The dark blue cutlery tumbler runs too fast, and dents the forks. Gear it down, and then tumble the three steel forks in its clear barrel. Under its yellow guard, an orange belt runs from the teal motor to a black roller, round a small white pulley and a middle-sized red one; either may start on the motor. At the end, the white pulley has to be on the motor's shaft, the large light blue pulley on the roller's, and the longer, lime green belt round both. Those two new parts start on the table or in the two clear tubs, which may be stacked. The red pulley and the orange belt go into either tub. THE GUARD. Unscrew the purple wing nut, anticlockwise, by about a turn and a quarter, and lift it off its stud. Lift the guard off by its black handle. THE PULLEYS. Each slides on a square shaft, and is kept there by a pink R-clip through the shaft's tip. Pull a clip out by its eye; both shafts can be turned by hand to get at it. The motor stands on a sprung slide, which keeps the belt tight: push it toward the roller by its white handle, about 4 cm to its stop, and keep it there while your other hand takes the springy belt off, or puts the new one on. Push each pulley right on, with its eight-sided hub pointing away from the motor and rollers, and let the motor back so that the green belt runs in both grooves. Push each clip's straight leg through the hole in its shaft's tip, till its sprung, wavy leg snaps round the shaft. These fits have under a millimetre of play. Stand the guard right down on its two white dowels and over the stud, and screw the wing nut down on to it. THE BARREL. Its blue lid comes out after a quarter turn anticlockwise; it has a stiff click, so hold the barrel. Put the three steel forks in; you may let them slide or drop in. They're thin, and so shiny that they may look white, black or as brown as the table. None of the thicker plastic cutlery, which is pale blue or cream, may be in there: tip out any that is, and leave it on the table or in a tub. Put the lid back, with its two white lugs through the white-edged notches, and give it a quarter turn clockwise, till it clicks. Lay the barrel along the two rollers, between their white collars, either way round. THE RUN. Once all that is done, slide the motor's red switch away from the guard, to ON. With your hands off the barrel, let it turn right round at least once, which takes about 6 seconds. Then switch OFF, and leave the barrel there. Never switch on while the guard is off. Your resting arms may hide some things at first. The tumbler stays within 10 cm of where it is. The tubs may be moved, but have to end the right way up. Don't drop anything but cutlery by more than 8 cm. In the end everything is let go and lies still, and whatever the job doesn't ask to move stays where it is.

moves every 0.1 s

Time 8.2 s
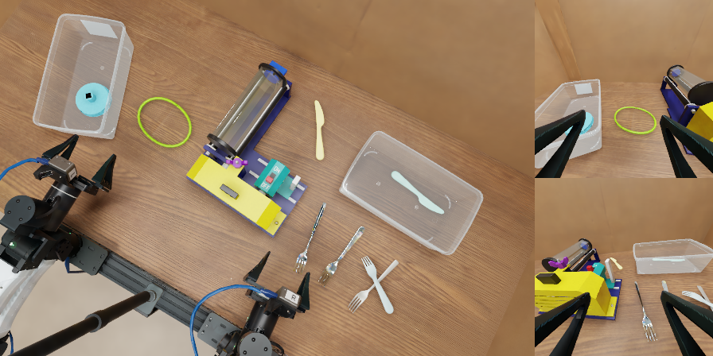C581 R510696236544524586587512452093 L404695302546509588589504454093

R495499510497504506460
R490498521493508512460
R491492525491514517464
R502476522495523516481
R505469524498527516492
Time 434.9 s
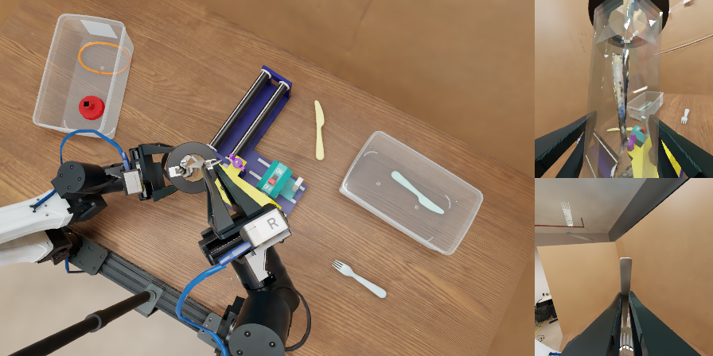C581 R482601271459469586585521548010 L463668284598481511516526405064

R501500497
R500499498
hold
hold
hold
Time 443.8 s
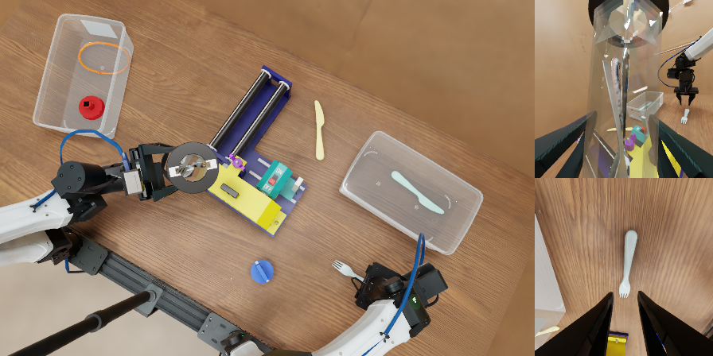C581 R560724221500600505452504412033 L463668284598481511516526405064

R518509493496507501500
R516508496498505499500
R514508497498504499500
R513508497499504499500
R514509498499504499500
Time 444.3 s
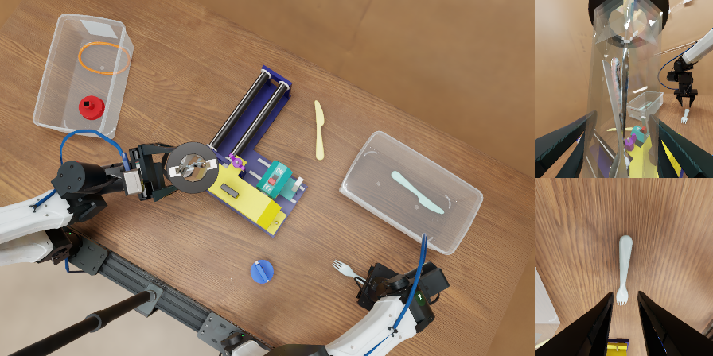C581 R561727219498600501450500414033 L463668284598481511516526405064

R513509497499504499500
R512510497499504500500
R512508497499504499500
R511506498499503499500
R510504498500503499500
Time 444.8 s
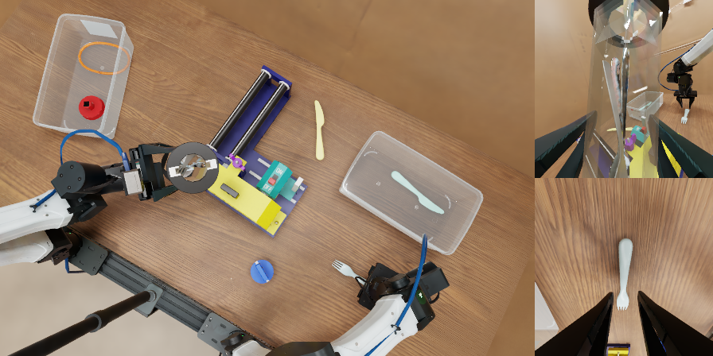C581 R562729219497600501449499414033 L463668284598481511516526405064

R510503498500503499500
R509503498500503499500
R509503498
R508502499
R507499500
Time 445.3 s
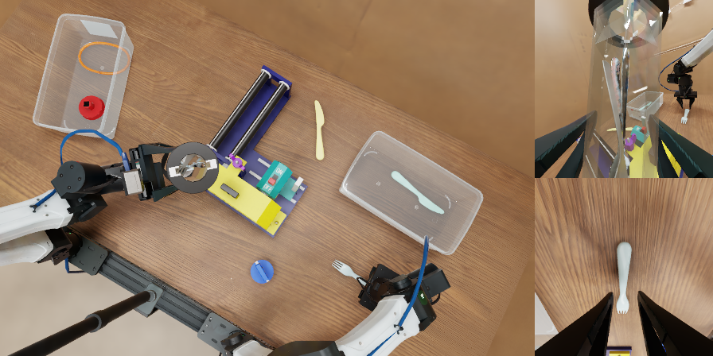C581 R563731218497600500447498415033 L463668284598481511516526405064

R506497501
R504498501
R502499501
hold
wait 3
R497510501500501500500
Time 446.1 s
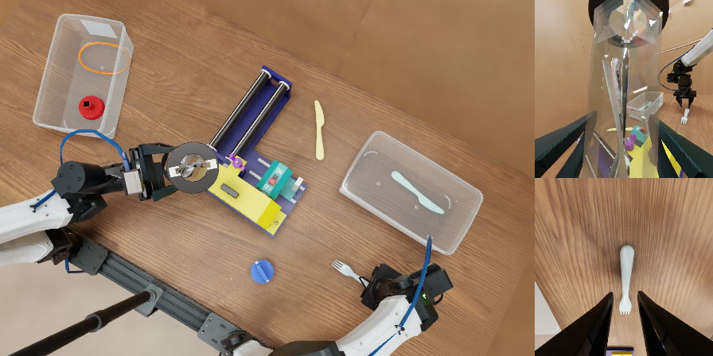C581 R565730219499600501446500416033 L463668284598481511516526405064

R495517503500502501500
R489522502500503502500
R482525499499503505500
R481520497499502506500
R484518498499501505500
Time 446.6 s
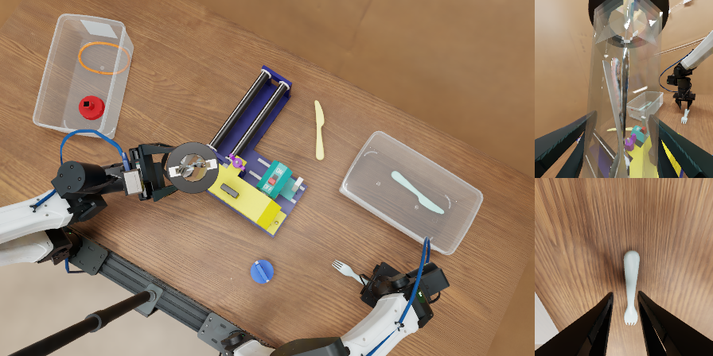C581 R567735219501600502443502418033 L463668284598481511516526405064

R485517499499500504500
R485518499499500505500
R484518498499499505500
R484518499499499505500
R484517498499499505500
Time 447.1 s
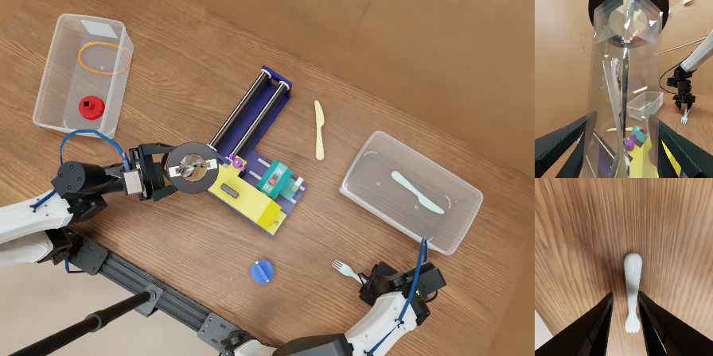C581 R567738219501600502442503419033 L463668284598481511516526405064

R484516498499499505500
R484513498499499505500
R484511499499499504500
R485510499499499504500
R484509498499499504500
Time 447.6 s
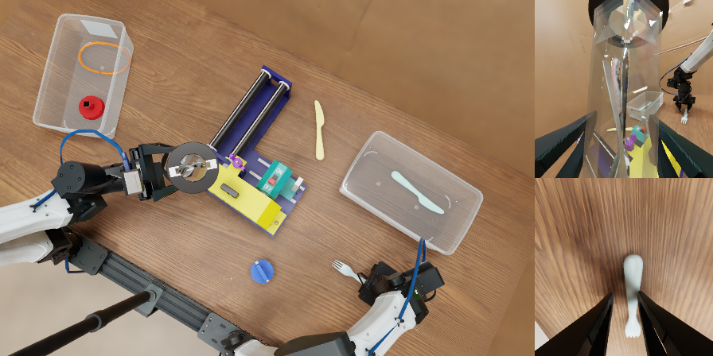C581 R567740219501600502442502419033 L463668284598481511516526405064

R484509499499499504500
R484509499499499504500
R485508499499499504500
R485508499500498505500
R485508499500498505500
R485508499500498504495
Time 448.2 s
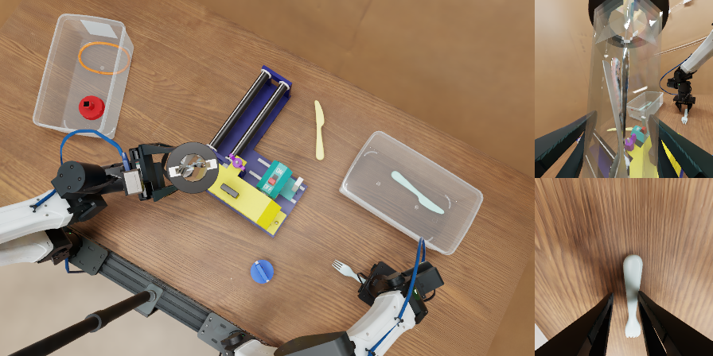C581 R567740219501600502442502419032 L463668284598481511516526405064

R485508499500498504495
R485508499500498504490
R486508500500498504490
R487508501500498504490
R488508502501499504490
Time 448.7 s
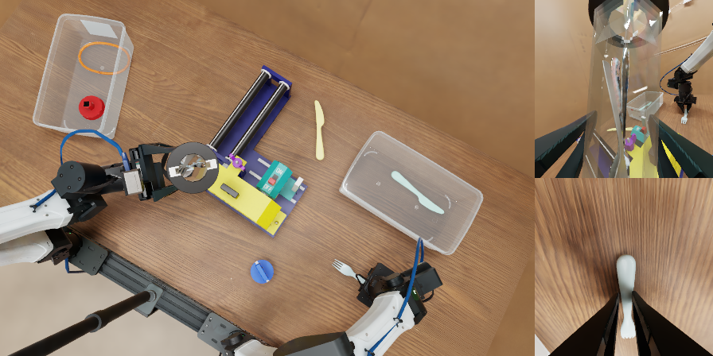C581 R566740218501600499442500419017 L463668284598481511516526405064

R488508503502498504491
R489508504502498504492
R489508504502498504495
R488508504502498504495
R488508504502498504505
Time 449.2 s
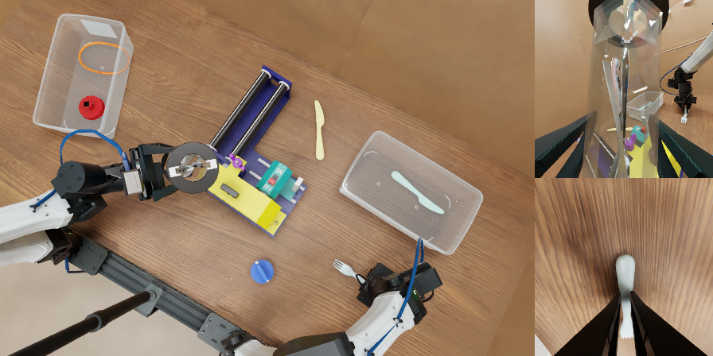C581 R566740218501600499442500419014 L463668284598481511516526405064

R488508503502498504500
R488508504502498504500
R488508503502498504500
R488508503502498504500
R488508503502498504500
R488508503502498504500
R488508503502498504500
R493502501501501503500
R497496499501504503500
R501490497501507502500
R506485498501509500500
R512486498501515499505
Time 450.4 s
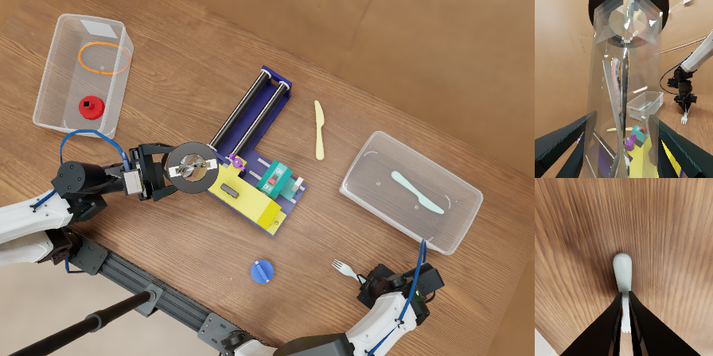C581 R566738217499600499437499422008 L463668284598481511516526405064

R516488497502520499500
R516493496502524500505
R500500500500500500505
R500500500500500500500
R497499499500498501505
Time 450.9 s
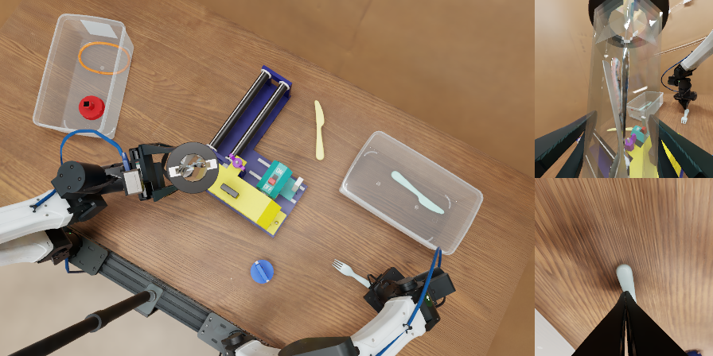C581 R569737216500600500427500432000 L463668284598481511516526405064

R497499499
R497499500500499501505
R497499500
R493499502500494501540
R490499504501490501540
R487499504501486502526
R484498504501484502507
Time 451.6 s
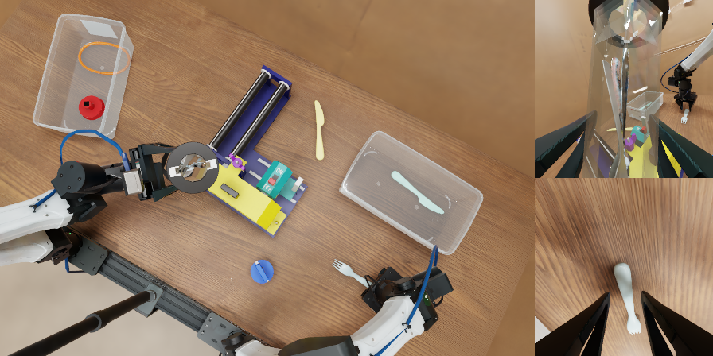C581 R568738216498600499431498427043 L463668284598481511516526405064

R485496505502483502500
R485494506503483501500
R489492506503487500500
R492491505503491499500
R495494505503494499500
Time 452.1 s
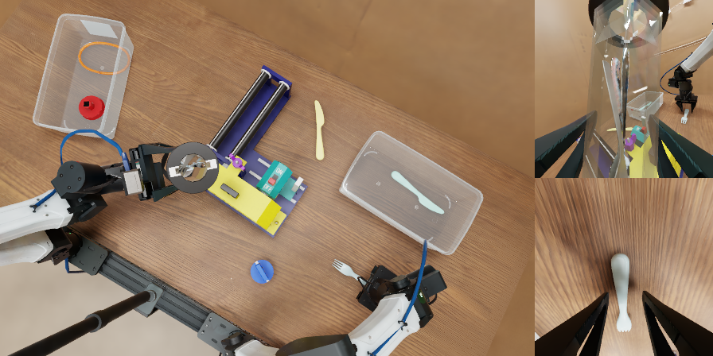C581 R565739216496600499442497419045 L463668284598481511516526405064

R495497504503496499500
R496499504503497499500
R496501503502498499500
R496503503502498499500
R495505503
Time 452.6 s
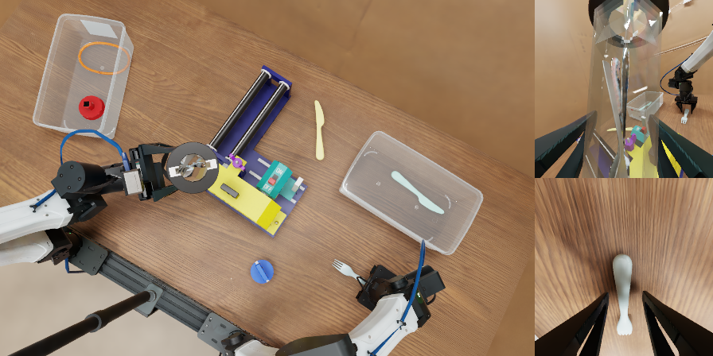C581 R565740217497600500443499418045 L463668284598481511516526405064

R494506502
R494507502
R494506502
R493504502
R493504502
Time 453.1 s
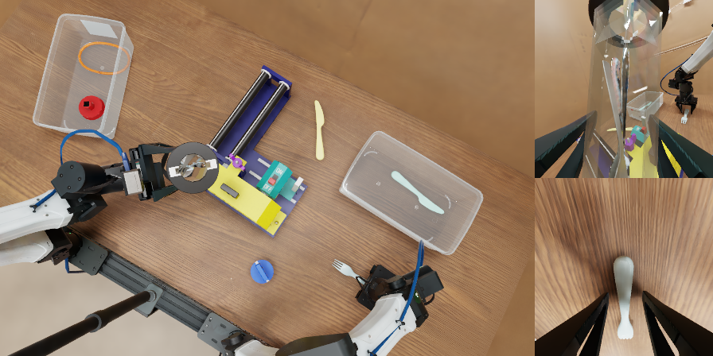C581 R565741217498600501443500418045 L463668284598481511516526405064

R493504502
R493504502
R493504502
R494503502
R497501502
R497501501
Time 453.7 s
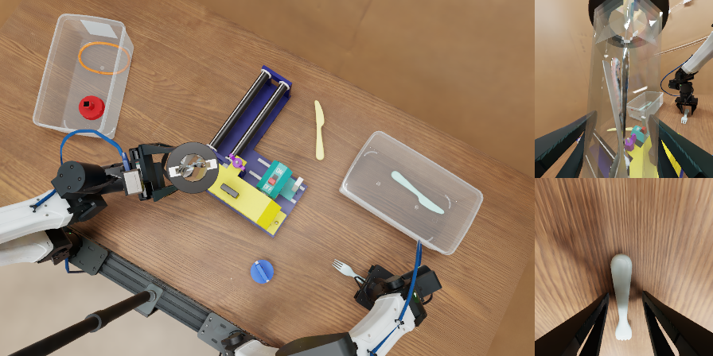C581 R564742217498600501443499418045 L463668284598481511516526405064

R497501501500498501460
R497501501500499501460
R497501500500499501478
R498501500500499501484
R498501500500500501484
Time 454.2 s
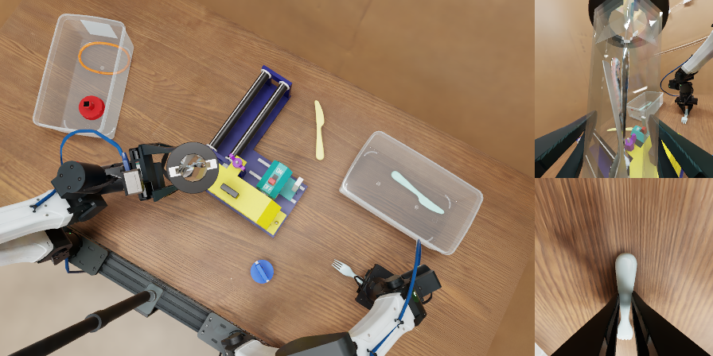C581 R564742218497600501444500417016 L463668284598481511516526405064

R498501500500500500484
hold
R498501499
R498501499
R498501500
R498501500
R498501500
R498501500
R498501500
R501494497500504501490
R504487495500508501490
R510486494500515500490
R520486495501522497490
R529486495501527495490
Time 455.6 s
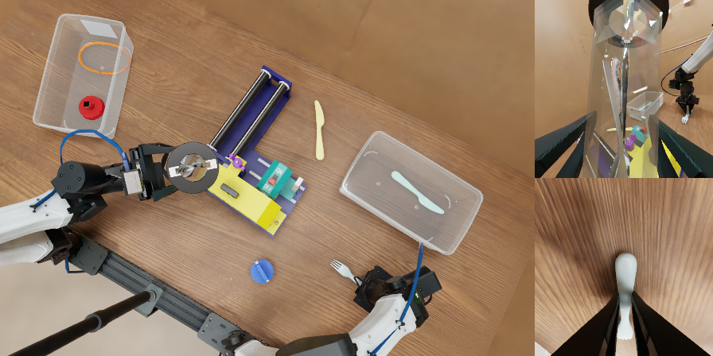C581 R563740216494600501436497423016 L463668284598481511516526405064

R531489494501529495490
R530493493500529496490
R527494493500529497490
R523493495500523497490
R523494495500521497490
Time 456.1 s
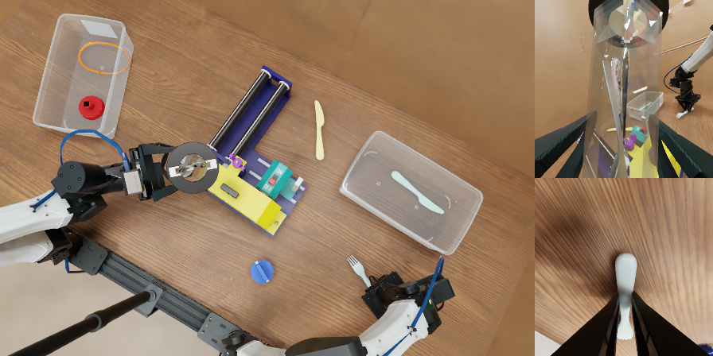C581 R568740214494600501417496444016 L463668284598481511516526405064

R522495495500519496490
R523496494500518496490
R520497495501514496490
R518499497501510496490
R516501498501507497490
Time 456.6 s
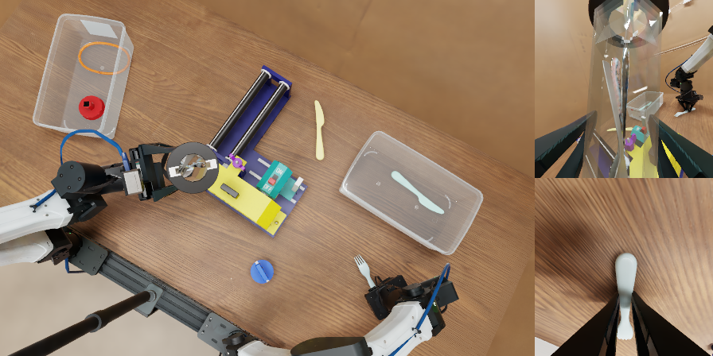C581 R570741212494600501411495455016 L463668284598481511516526405064

R515500499501506496524
R515498498501505496524
R514498498500505497518
R512499498500504498500
R512499498500504498500
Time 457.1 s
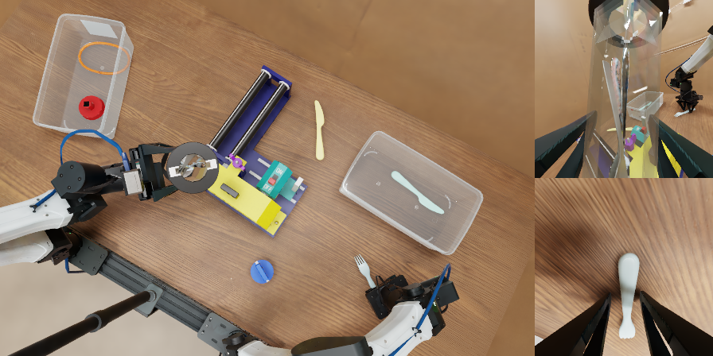C581 R571741213495600501410496457039 L463668284598481511516526405064

R512499497500504497500
R510499497500504498500
R508498497500503498500
R507498498
R505498498
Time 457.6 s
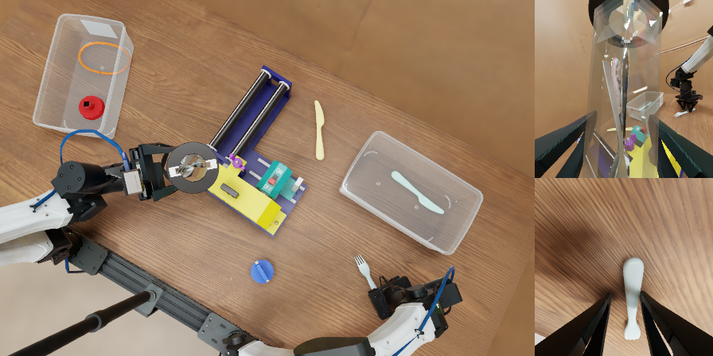C581 R573742212496600502409497459039 L463668284598481511516526405064

R504498499
R503498499
R503498500
R502498500
R501499500
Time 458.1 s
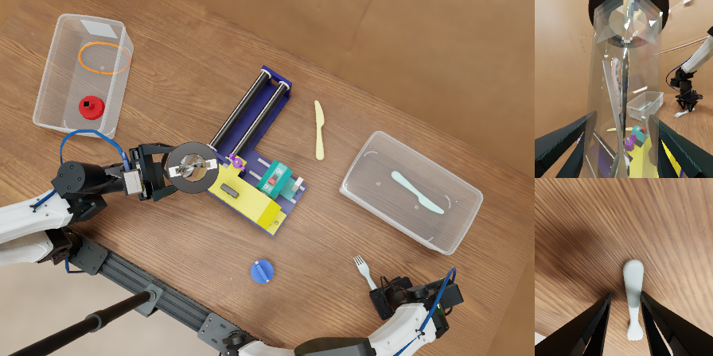C581 R573741212497600502408498460039 L463668284598481511516526405064

R501499500
hold
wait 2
R500487501
R500475501
R497468502500495499500
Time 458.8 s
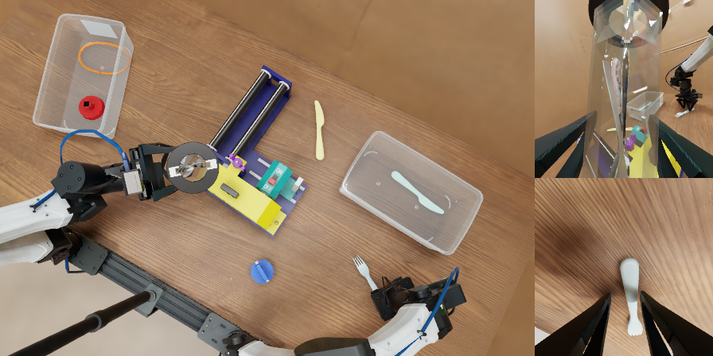C581 R573739212495600501408496460039 L463668284598481511516526405064

R495465505501490498500
R491468506502482496500
R490472507503476495500
R484478507502471496500
R475487506501469499500
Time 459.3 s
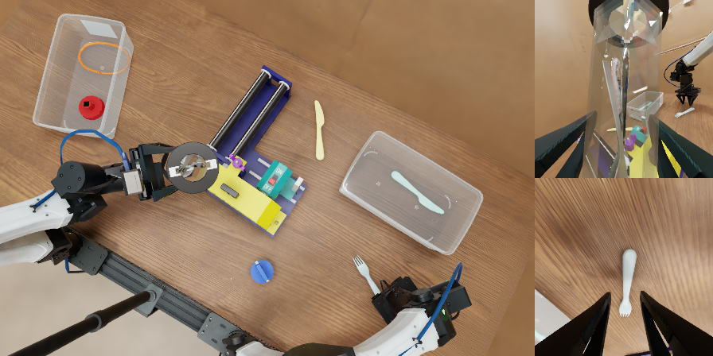C581 R571730212498600502418500443039 L463668284598481511516526405064

R471492505500468501500
R472492505500468501500
R473490505500468500500
R473490505500467500500
R472490504500467500500
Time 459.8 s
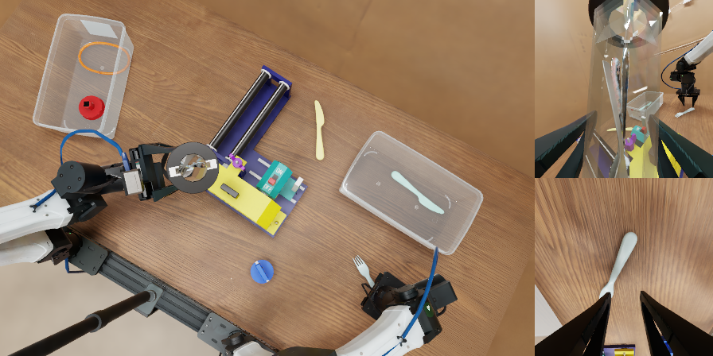C581 R564728215497600501443499418039 L463668284598481511516526405064

R472491503500467500500
R472492503500468500500
R472492503501468500500
R472493503501468500500
R471493504501467500500
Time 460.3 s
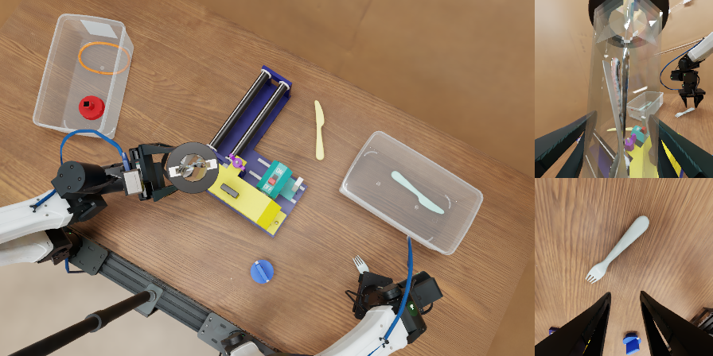C581 R556726216497600501476500403039 L463668284598481511516526405064

R471494504500467500500
R471494504500467501500
R471495503500468501500
R469496502500468501500
R468497501500468501500
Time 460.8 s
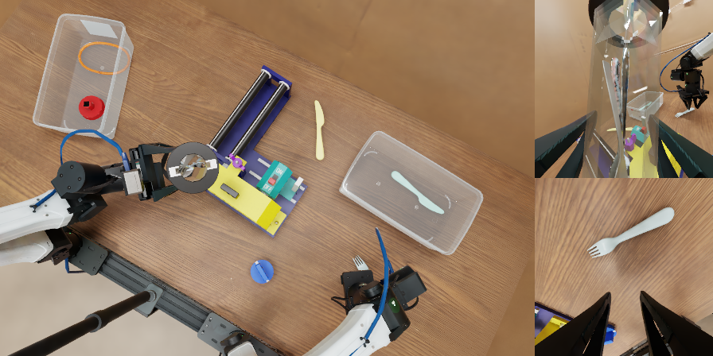C581 R549724218498600500512501401039 L463668284598481511516526405064

R468497501500468501500
R468497501500468501500
R467498501500468502500
R467498501500468502500
R467499501500468502500
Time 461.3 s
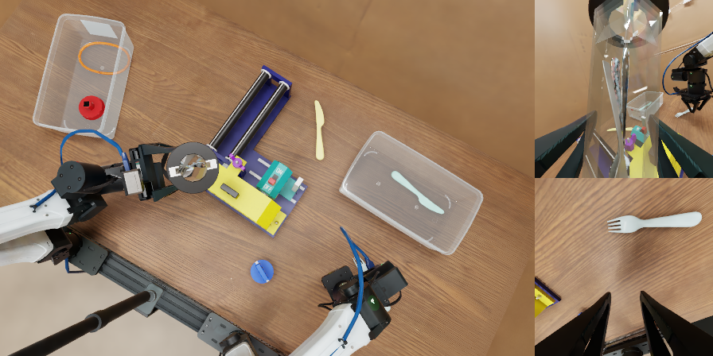C581 R540722220499600500546501411039 L463668284598481511516526405064

R467499501500468502500
R467499500500468502500
R467500500500468502500
R467500499500468502500
R467500499500468502500
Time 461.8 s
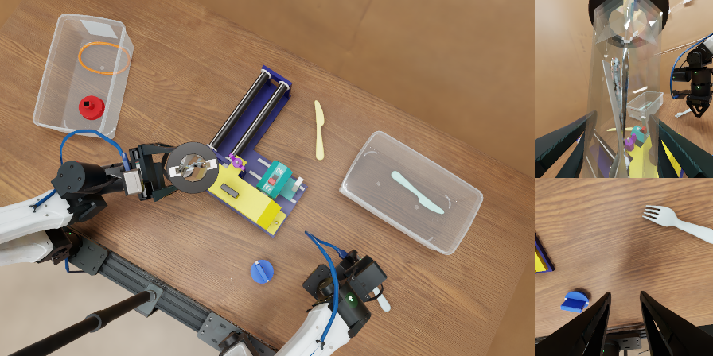C581 R531721222499600500575501434039 L463668284598481511516526405064

R467500499500469502500
R467501499500469502500
R467501499500469502500
R467502498500469502500
R467502498500469502500
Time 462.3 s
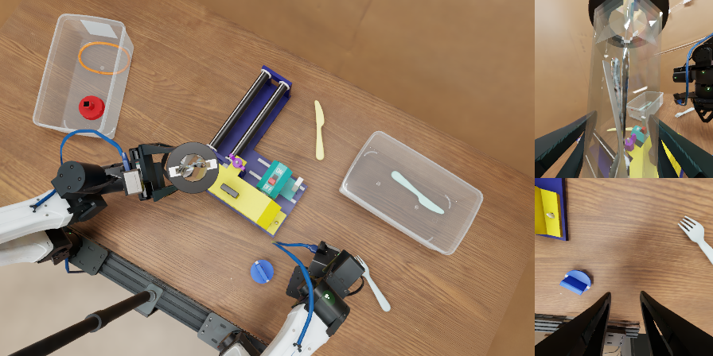C581 R522720224500600501593500464039 L463668284598481511516526405064

R466503498499469502500
R466504499499469502500
R465505499499469502500
R465505498499469502500
R464505498499470502500
